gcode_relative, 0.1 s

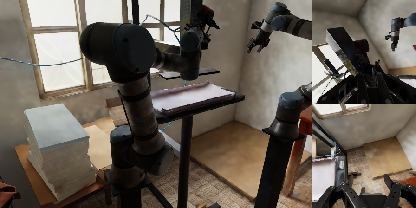R 374 -528 561, 44 1 -90, -1 -100 -1, 88. L 212 14 722, 77 -64 2, -53 -66 -53, 26. Camera -769 673 824, 85 -37 -38, -40 -92 0

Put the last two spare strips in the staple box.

T2 G91 G1 X-1.7 Y-3.9 Z-2.3 A0.7 B-0.4 C0.3 S25.8
